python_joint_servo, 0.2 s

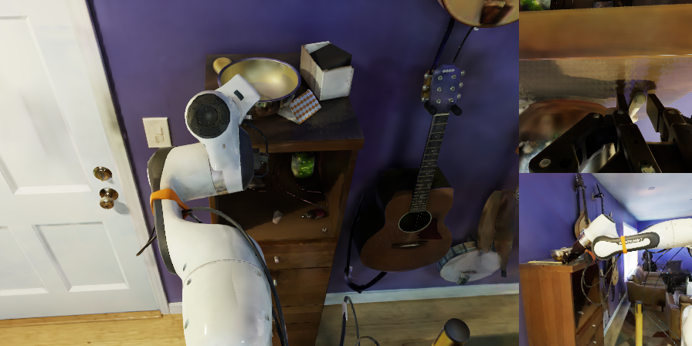R joints -6 -19 12 -114 -5 149 11, 634 65 616, 81 -1 -59, 1 100 0, 25. Camera -188 0 1212, 73 -2 -69, -1 -100 1
arm.servo_j([-0.109, -0.325, 0.202, -1.993, -0.087, 2.606, 0.195])
arm.gripper.move(0.025)

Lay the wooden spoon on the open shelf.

arm.servo_j([-0.091, -0.310, 0.187, -1.984, -0.063, 2.614, 0.156])
